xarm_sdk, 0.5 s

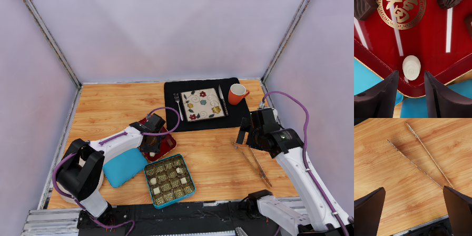R 229 -304 184, 55 -23 -80, -35 -94 3, 84. L 277 116 34, 34 -4 -94, -12 -99 -1, 37. Camera -99 23 874, 55 -3 -83, -5 -100 1
right.set_servo_cartesian([229.1, -303.6, 183.8, 177.8, -36.7, -19.3])
right.set_gripper_position(850)
left.set_servo_cartesian([276.6, 115.8, 34.3, -179.6, -19.7, -7.2])
left.set_gripper_position(369)

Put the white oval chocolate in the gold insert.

right.set_servo_cartesian([229.3, -303.6, 183.9, 177.8, -36.8, -19.3])
left.set_servo_cartesian([274.5, 116.2, 22.6, -179.2, -18.6, -7.8])
left.set_gripper_position(360)
